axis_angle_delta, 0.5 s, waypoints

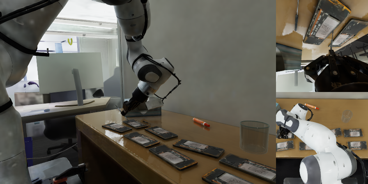R 507 301 65, -34 62 -71, -91 -39 10, 5. Camera 41 -493 272, 57 81 -11, 82 -58 -4

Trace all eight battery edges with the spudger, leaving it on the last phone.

position: -0.3 -2.3 0.1; rotation: -0.01 -0.89 -0.46 1.2; gripper: 0.0
